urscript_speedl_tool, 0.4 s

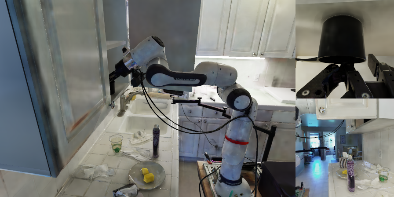R -218 262 872, -77 60 21, -25 1 -97, 25. Camera 820, 0 37 93, 100 0 0

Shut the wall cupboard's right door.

speedl(in_tool([0.012, 0.003, -0.121, -0.04, -0.01, -0.02]), a=5)
rq_move(181)
